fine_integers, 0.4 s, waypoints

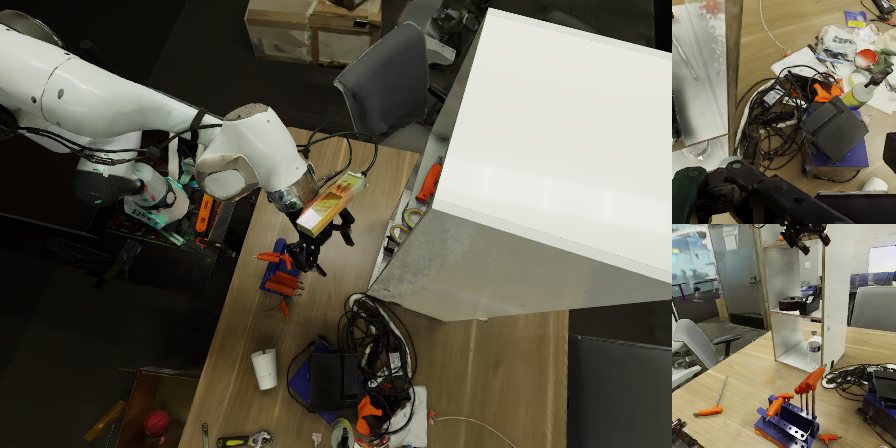R 645 -117 565, 56 -40 -72, -41 -89 18, 82. Camera 681 -255 1271, -8 29 -95, 96 27 0
64499,-11702,56533,26082,-4804,9608,8240

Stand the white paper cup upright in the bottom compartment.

60549,-21121,43023,26642,-8119,7635,8240
